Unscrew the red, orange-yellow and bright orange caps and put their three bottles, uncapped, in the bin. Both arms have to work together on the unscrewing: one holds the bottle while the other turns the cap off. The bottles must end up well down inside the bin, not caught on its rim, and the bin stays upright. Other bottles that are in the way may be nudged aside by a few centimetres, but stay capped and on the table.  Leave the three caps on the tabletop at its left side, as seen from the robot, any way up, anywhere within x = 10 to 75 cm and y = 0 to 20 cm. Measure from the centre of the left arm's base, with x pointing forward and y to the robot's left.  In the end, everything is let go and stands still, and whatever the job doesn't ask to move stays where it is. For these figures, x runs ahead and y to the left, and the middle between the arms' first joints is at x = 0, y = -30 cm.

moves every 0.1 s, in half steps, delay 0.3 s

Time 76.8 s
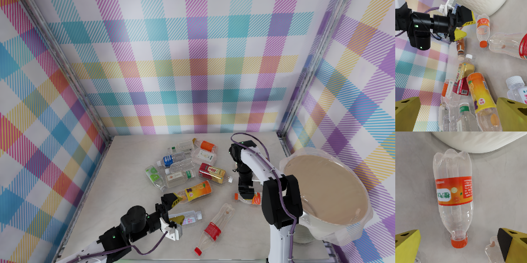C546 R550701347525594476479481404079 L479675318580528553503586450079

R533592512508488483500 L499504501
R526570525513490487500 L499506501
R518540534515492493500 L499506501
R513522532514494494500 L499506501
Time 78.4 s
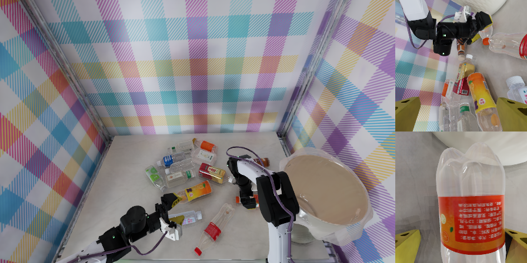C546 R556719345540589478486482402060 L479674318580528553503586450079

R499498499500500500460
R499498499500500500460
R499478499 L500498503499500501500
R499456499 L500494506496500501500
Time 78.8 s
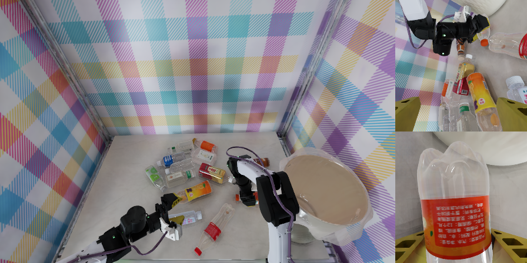C546 R556719345540589479486483402053 L479675318580528552503586450079

R486406497504496504490 L502484510493502504500
R472358498511492508490 L504472513490504504500
R431336491529482519490 L507456518489506503500
R395332482540470530490 L509448520489506500500
R359360470549460542490 L513456515486508503500
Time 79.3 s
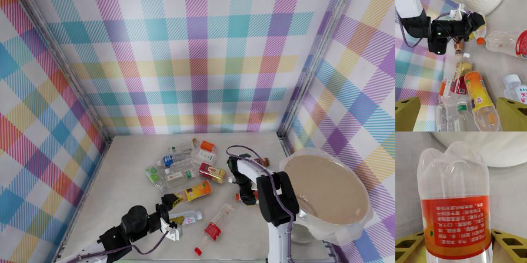C546 R556715346540589479487483402053 L479676319580531552501585448079

R342394470550456551490 L516464515485510505500
R343424473548456557490 L523470517483510503500
R341436489549456561490 L527474521484510502500
R353440503548462560490 L531480519487510502500
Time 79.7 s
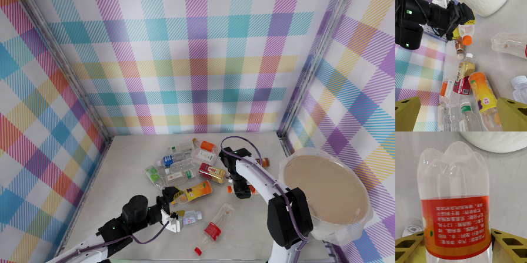C546 R541693345531595505504504400053 L480670323580534550499583444079

R366438509545466557490 L534484519492510500500
R394442512536476549490 L531486514496508499500
R415446513529482542490 L528486511499506499500
R441452512522488532490 L523478508501504496500
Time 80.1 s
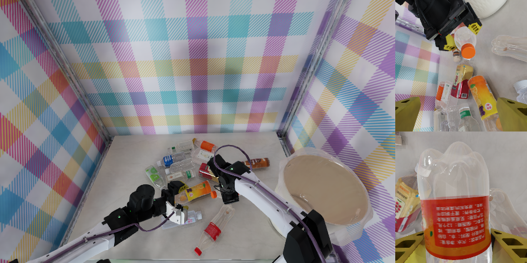C546 R520687340505596528523527406053 L485669327580540545495579439079

R455456509517490525490 L520470508503504494500
R465456505515492522490 L517464508504504493500
R468458502513492521490 L516462507506504491500
R469460501513492521490 L514462505506504491500
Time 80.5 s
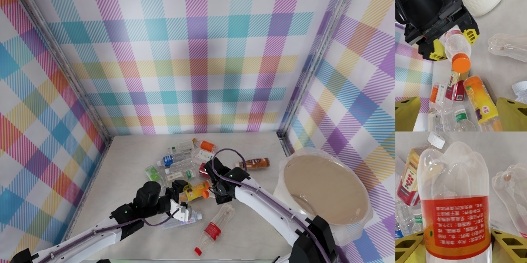C546 R513685341495594534524535409053 L486673328579544543492577436079

R469460501513492521490 L513462504506504491500
R473464502512494517490 L513462504506504491500
R483476503506496511490 L513462504506504491500
R490492504503498506490 L511466503504502493500
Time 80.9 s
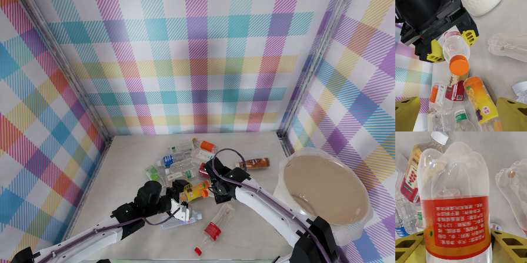C546 R512684341492593536524537410053 L487673329579544543492577436079

R494498503 L508478500503502494500
R499498504 L504492499
hold
hold
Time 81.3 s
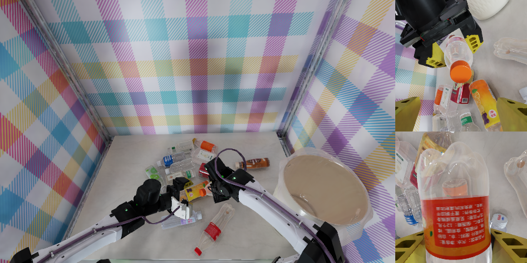C546 R509680341485591539524542412053 L488669330581540543494578438079

hold
hold
L530516507504498501500
L560530516509496503500
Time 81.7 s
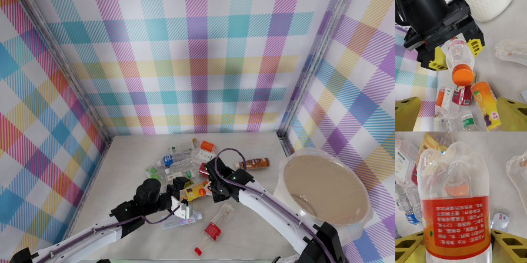C546 R509680341485590540524543413053 L488668329581540543494579438079

L566536527510494504500
L552524539510492501500
L523494539511488497500
L509476531511490494500
L500478520510492496500
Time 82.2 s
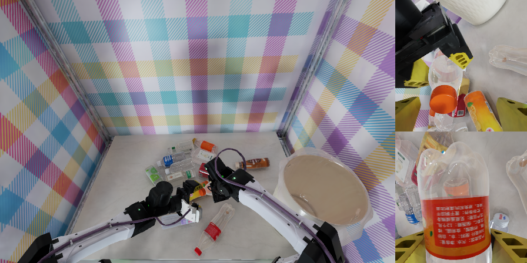C546 R509680341485590540524543413053 L497675329581543540489578438079

L497486514507492498500
L496492513504492501500
L495494511504494501500
L496496510
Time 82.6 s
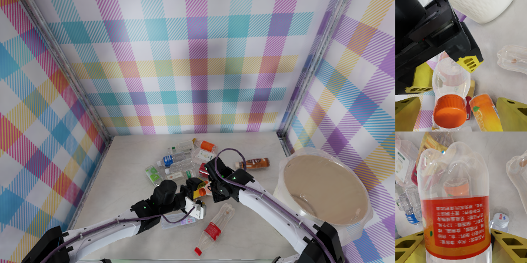C546 R509680341485590540524543413053 L500674332581539543492580441079

L497500506
L497500503501498501460
L499500501500498500460
L499500501500500500460
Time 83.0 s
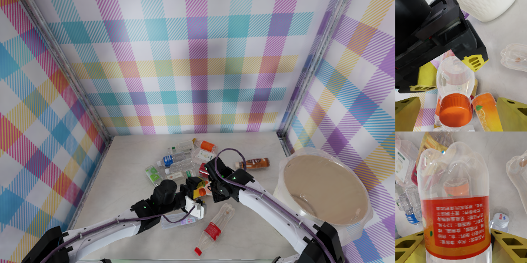C546 R509680341485590540524543413053 L500674333581539545493581441079

L500500500500500500460
L500500500500500500470
L500502500500500500473
L499500499500500500473
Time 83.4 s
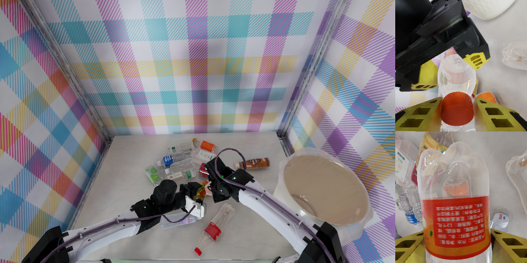C546 R509680341485590540524543413053 L499673333580539546494581442028

L499500499500500500473
L499502499473488485490
L500502500444476468490
L499502499407458449490
L499500499384448436490
L499502499367440427490
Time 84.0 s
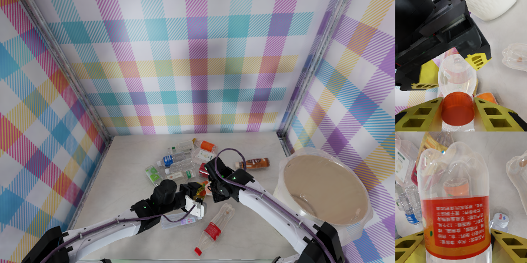C546 R509680341485590540524543413052 L499673334580539546497579438028

L499500499360436423490
L499500499357436420490
L497500500356434419490
L496498499357436420490
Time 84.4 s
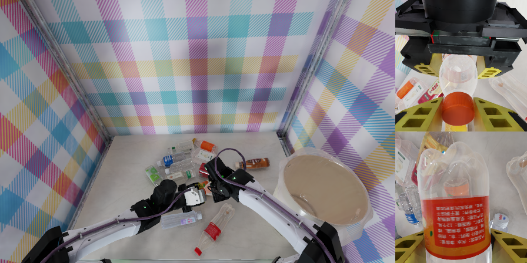C546 R509680341485590540524543413052 L499673334580539546538527411028

L493498496360436423490
L487494493373444430490
R496500499 L480492489386450437490
R493500496 L473490485413462452490
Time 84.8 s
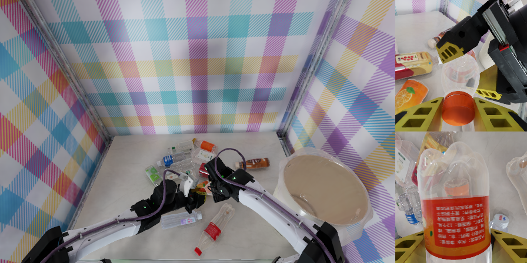C546 R509680342486590540524543413052 L499674334580539546559461429028

R494500497 L468486478437474464490
R494500497 L468488478461484479490
L468492478477492486490
L476496482487498493490
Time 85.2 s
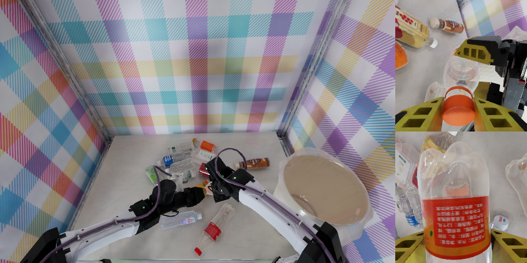C546 R510680342486590540524542413052 L498673333580539546554420475028

R504500504 L481498485493500496490
R504500504 L484508488
R504498504 L487516490493502502490
R504498504 L487518490494502503490
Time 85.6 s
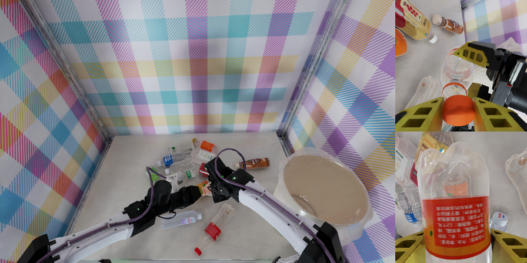C546 R509680341484591539524542412052 L495670332580537546548413487028

R503500503 L487516490
L487516490
L490514493
L494510494
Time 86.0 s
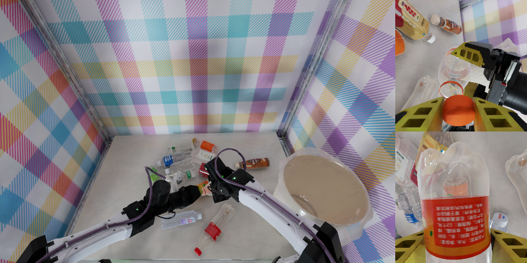C546 R509680341484591539524542413053 L495670332581537546548413487028

L497506497
L499504499
hold
hold
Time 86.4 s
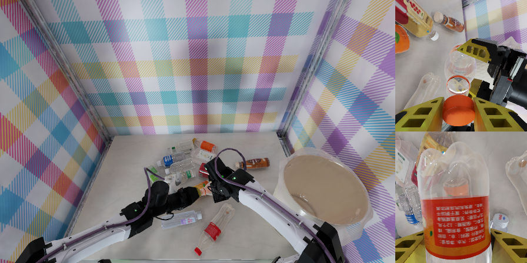C546 R509680341485590540524542413053 L493672331580539545549413489028

hold
R511480497503492503490 L481492493
R524462495506486506490 L463486484503498503490
R549416486516472510490 L418490490513496524490
R572374478524460512490 L383496501523494545490
R589352466533450506490 L360522521528496569490
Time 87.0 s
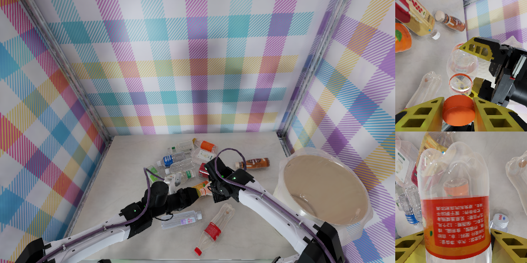C546 R510679342485590540525543413053 L491671330580539545549413489028

R591348457537444499490 L355544529530500587490
R593362453538444487490 L355554538524508599490
R595376450536448477490 L354546539520514603490
R602394452531454466490 L347536541515522603490
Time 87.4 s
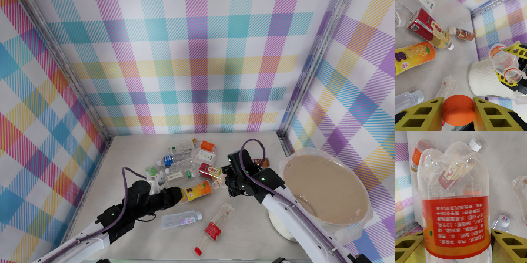C546 R523661342476582553529558424053 L474669331571547553563424483028

R611404451526460456490 L342540540505528605490
R625436454506470445490 L338550538492536603490
R634468457489476437490 L337552534481542601490
R637522462466476437490 L338548533469550592490
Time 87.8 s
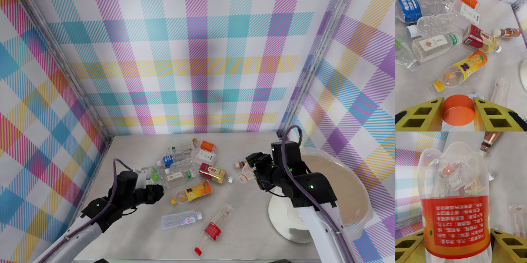C546 R546636339479571567547568444053 L447675340542570558591465476028

R638564464451474441490 L338544530460556584490
R631602459443464453490 L342554528453564572490
R621610455447456463490 L346566521447568560490
R601626456453450471490 L369596512444566543490
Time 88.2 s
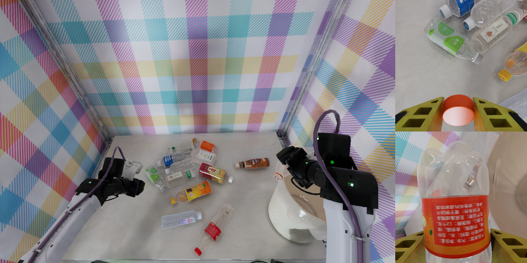C546 R573632336502578563565547440053 L421681348515588544593502464028

R586646457454446481490 L390618508443564531490
R564662465452450490490 L428638497449552518490
R562664476455456489490 L455644495458542509490
R549668481455464487490 L480628495470528505490
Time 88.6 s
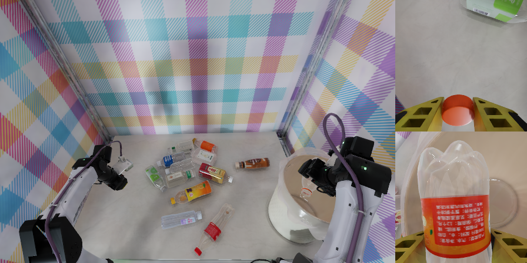C546 R591647329509590544576522439053 L400692354502597524582513444028

R545670479452474484490 L490618493477518503490
R536666477450482480490 L494594492483512503490
R531662480450486474490 L494572492486508503490
R521640484456488474490 L496548493489506503490
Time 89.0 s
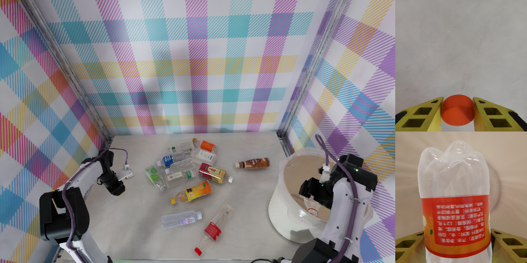C546 R599674323506598519586505449053 L393711355501600506571503429028

R518618484463492472490 L496534490489504503490
R517582488474498478490 L497530486487504502490
R513558490481500482490 L498530482486504503490
R508536491488502489490 L498530479486504503490
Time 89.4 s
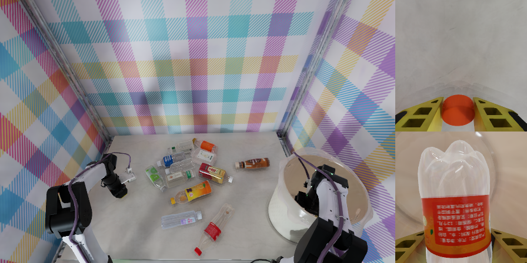C546 R602700318517598492589481459052 L393719356501600505569503428028

R501524487490502496490 L498530479484504502490
R497520486492502500523 L500526480484504502532
R491520483492500503523 L501516484490504502532
R488520483490500504521 L500504489494502500526
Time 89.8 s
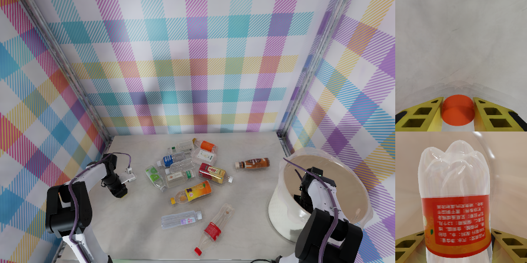C546 R605705319526596488587472460052 L393720356500600504569503427028

R487520482490500507500 L503496491
R488516486492500506500 L503496491
R490510487493500504500 L503496494
R493506490 L501496496
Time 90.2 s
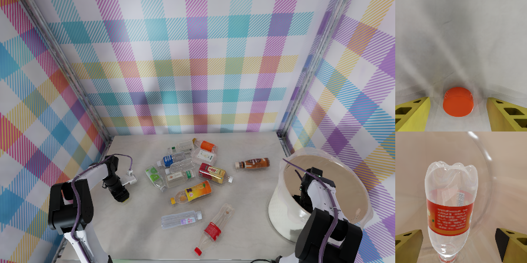C546 R605706319527596488587471460074 L392723355499600500568501426058

R494502494
R496500493
R496500493
R497500494
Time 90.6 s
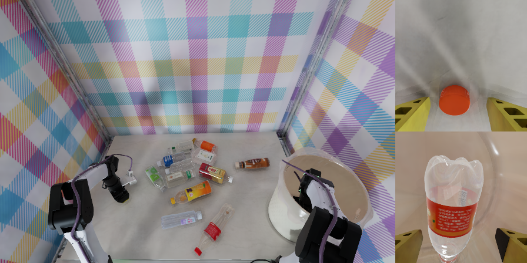C546 R604707318526596486587471461075 L392723353500600498568499426058

R497500494 L500498503
R497500494
R497500497 L500498503
hold
hold
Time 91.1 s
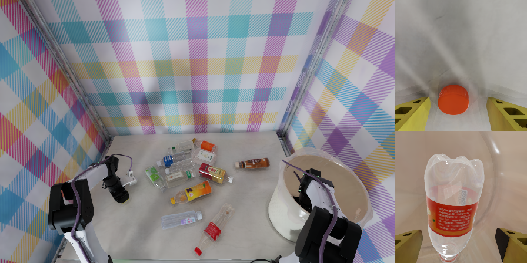C546 R604707318525596485587471461075 L392723353500600498568499426058

hold
hold
hold
hold
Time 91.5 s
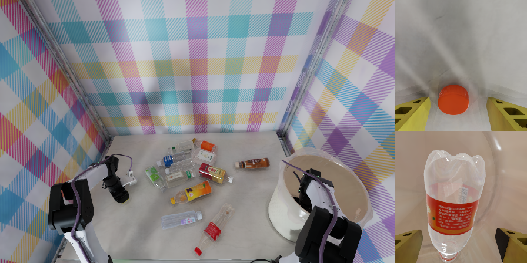C546 R603708317525596484588471461075 L392723353500600498568499426058

R497478506507496504507 L500482503
R493456510511490508507 L500468503
R485402521527476515500 L501432501
R481350537544464518500 L502396507
R477310547558456517500 L507368507511502500500
R467300543561448517500 L517362500514504500500
R453312538557440516500 L538376475520510497520
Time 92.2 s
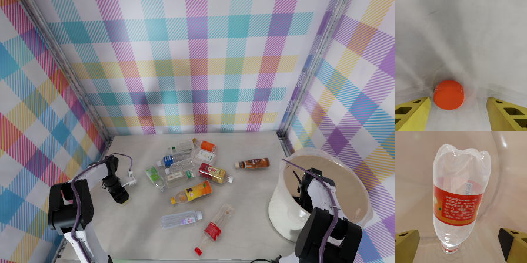C546 R602703318521597487591476465081 L393720352500600496568497426058

R443320534555434515500 L555390467524514493520
R433322538558430509500 L578410459535522489511
R427318541562428505500 L594432452542528485500
R402326547564426503500 L598454456546532484500
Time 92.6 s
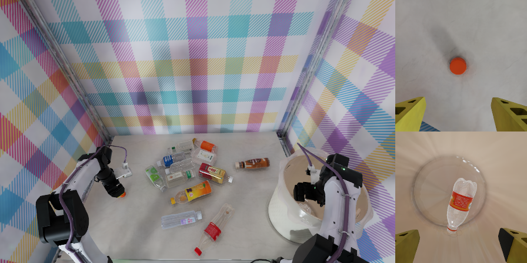C546 R600671326514597522598490483081 L395698352499600509566508425078

R384336552561426506500 L599460476553532482500
R354378556550420512500 L596460490558534481500
R330410561540416516500 L596460495560536481500
R321464558522414518500 L595458497562538479500
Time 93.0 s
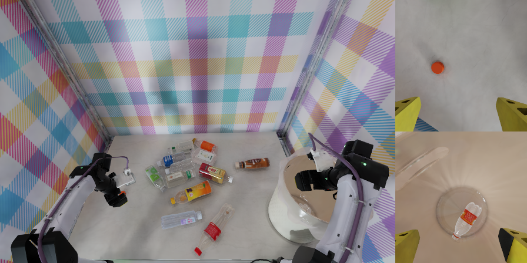C546 R590647332501588548599492512081 L408689340507596525555517418078

R324494555513416518500 L595454497562540479500
R333518547509416511500 L595450497560542478500
R338534541510416507500 L596446498559544476500
R344552538510414504500 L596446495558544475500
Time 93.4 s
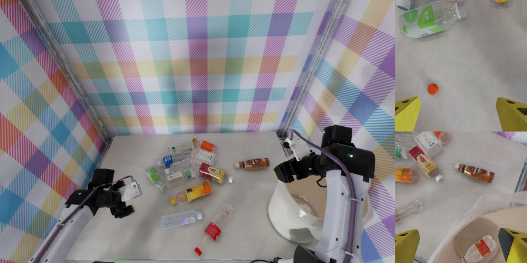C546 R563641340473583549586497552081 L422687332521587545542534415078

R348562545514412503500 L596444493559544473500
R352566549518412504500 L596442490557546472500
R351570548520412505500 L596436487557546472500
R351572545520414508500 L596432487557548472500
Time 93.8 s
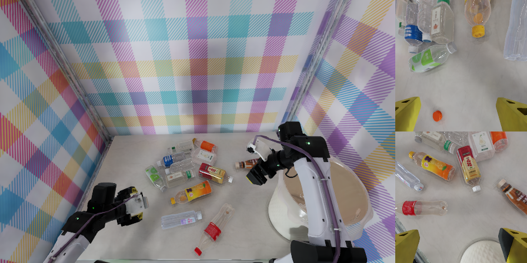C546 R538652342455586526556504583081 L435683326539573556527549417078

R351576542520414511500 L596432484557548469500
R354580542519418512500 L590430484556546468500
R355576544520420517500 L589428483555544469500
R362574545520428519500 L579426484550540471500
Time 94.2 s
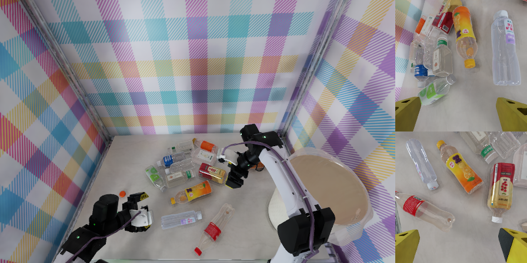C546 R517669345452588502516506599081 L447680321559556558514563424078

R372576540519434521500 L569428486548534471500
R400570534516450521500 L551432493539526474500
R423564531515462522500 L540438496534520477500
R450538526515478522500 L528442502527512481500
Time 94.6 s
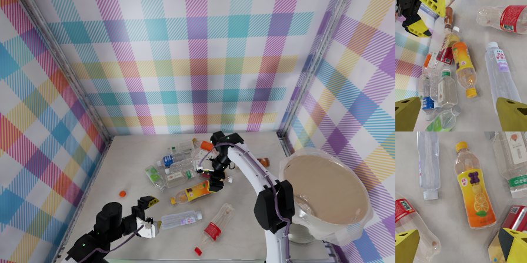C546 R500685348455588485483507598081 L457678316573543553506573432078

R464520526513486524500 L523450502521510484500
R472506520510490521500 L517458503518508487500
R475500515506492520500 L514462503517506488500
R478496512505494518500 L514464503514504488500
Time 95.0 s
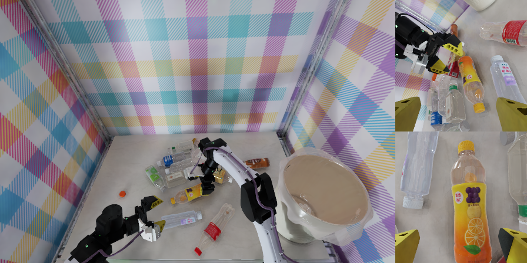C546 R491698351457588480466505594081 L461675315580534550506578438078

R479496510505496518500 L513466504514504488500
R479496510503496517500 L511470503513504490500
R478496509503496517500 L507474504510502493500
R480494509503496514500 L506480503507502493500
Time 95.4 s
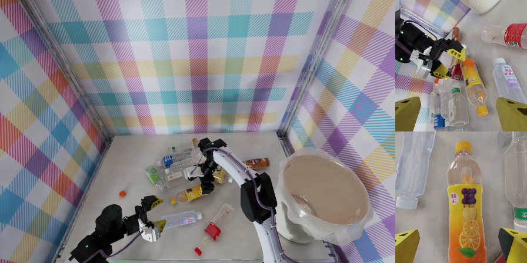C546 R491698351456588481465503594081 L462673315581532550506580440078

R486496506503498511500 L504488501
R493498504502498507500 L501492501
hold
hold
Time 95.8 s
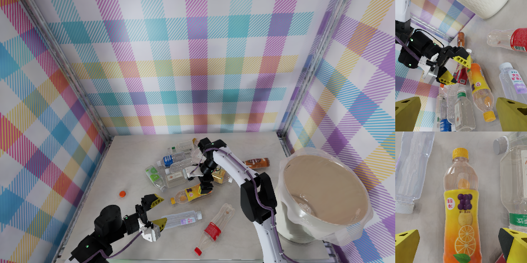C546 R488698352451585481463499593081 L463670316583526550508583444078

L497504500
L497504500
L497504500
L499504501
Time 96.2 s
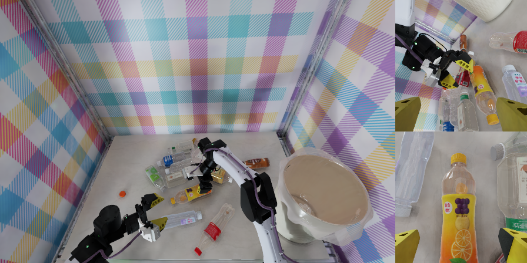C546 R487697352449584481462498593081 L463669315583524550509583445078

L499504501
L499504501
hold
hold
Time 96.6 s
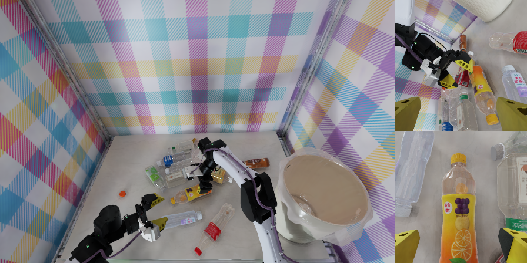C546 R487697352449584481462498593081 L463669315583524550509583444078

R506536500
R509570503497502497500
R513600507
R513606518
R510582524509502503500
R505554527511502505500
R499520527513500504500
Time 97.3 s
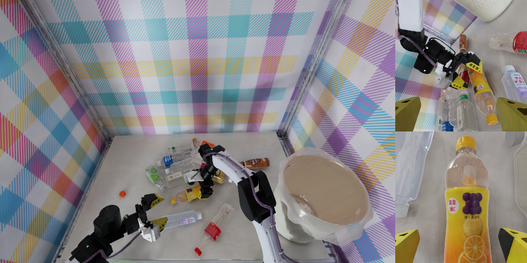C546 R489709350452584477463504593081 L463669315583524550509583444078

R498504523511500505500
R499498516509500503500
R502500513
R503498508
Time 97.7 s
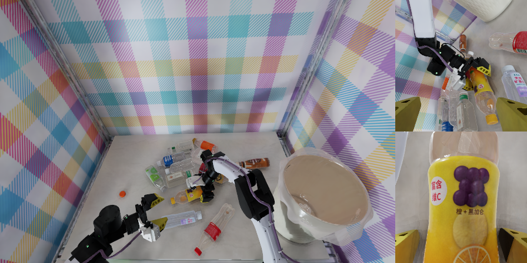C546 R490718351451584479463502593081 L463669315583525550509583444078

R504498507
R503498506503500500460
R504498504501500499460
R503498503501500499460
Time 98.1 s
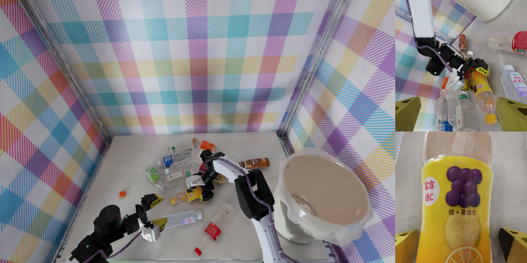C546 R490719352450584480463500593081 L463670315583525550509582444078

R501498501500500500460
R501498501500500500460
R501498501500500500460
R501476501 L504500501
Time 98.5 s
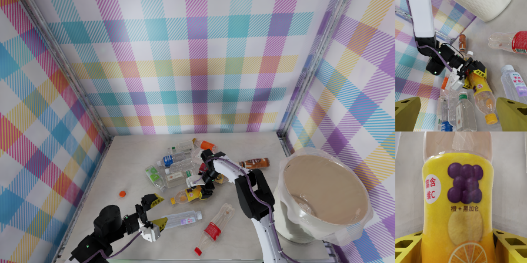C546 R490719353450584481463499593056 L463670315583525550509582444078

R500454500 L510502504
R510404493499496504490 L517504511503500503500
R520356486499494507490 L524504518
R547336462496486518490 L530502526507498501500
R568326438494480533490 L532492531513496498500
